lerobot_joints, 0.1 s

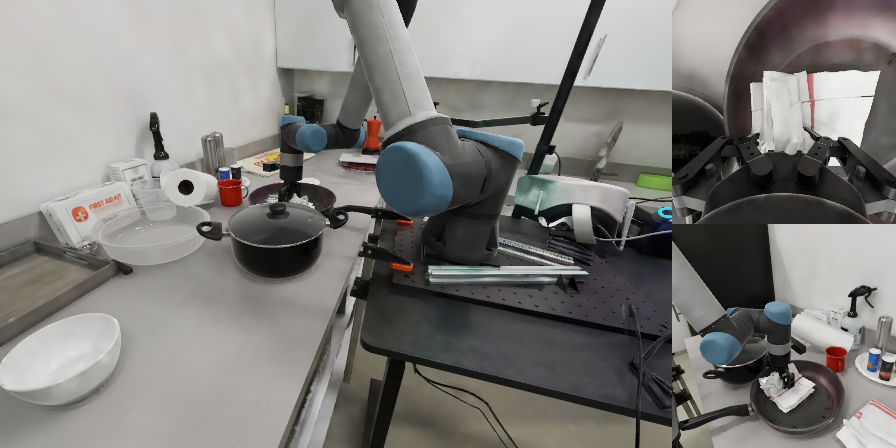R joints -224 -51 114 -147 -84 -45, 487 -244 37, 0 14 -99, 2 -99 -14, 53. Camera 140 558 444, 20 -87 -46, -97 -25 6
{"j1.pos": -223.5, "j2.pos": -50.8, "j3.pos": 113.9, "j4.pos": -147.4, "j5.pos": -84.3, "j6.pos": -44.8, "grip.pos": 62}

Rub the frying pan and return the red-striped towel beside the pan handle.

{"j1.pos": -223.2, "j2.pos": -51.1, "j3.pos": 114.1, "j4.pos": -147.4, "j5.pos": -84.3, "j6.pos": -44.7, "grip.pos": 15}
